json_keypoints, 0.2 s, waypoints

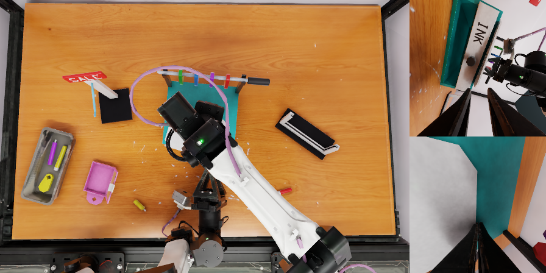R 409 -26 98, 43 -13 -89, 86 -24 45, 0. L 260 -30 89, 100 -2 0, 1 36 93, 26. Camera 298 -3 755, 8 -2 -100, 0 -100 2
{"right": {"points": [357.2, -9.8, 205.2, 400.6, -23.3, 93.7, 417.7, -28.2, 102.7]}, "left": {"points": [139.9, -27.7, 88.8, 260.1, -21.6, 110.2, 259.7, -38.4, 67.2]}}

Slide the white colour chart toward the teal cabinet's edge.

{"right": {"points": [351.4, -7.2, 226.3, 390.9, -19.0, 113.1, 408.4, -23.8, 121.5]}, "left": {"points": [139.9, -27.7, 88.8, 260.1, -21.7, 110.1, 259.7, -38.4, 67.5]}}
